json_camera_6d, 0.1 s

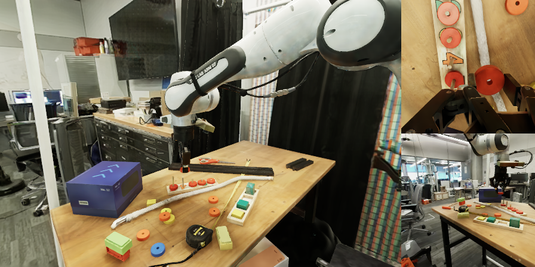R -60 129 745, 2 96 27, 21 26 -94, 36. Camera 432, -3 -97 -25
{"arm": {"position": [-0.060, 0.129, 0.745], "rotation": [0.978, -0.073, 0.198, 0.210, 0.258, -0.943], "gripper": 0.036}}

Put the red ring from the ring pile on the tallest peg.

{"arm": {"position": [-0.101, 0.150, 0.778], "rotation": [0.969, -0.088, 0.229, 0.244, 0.237, -0.940], "gripper": 0.001}}
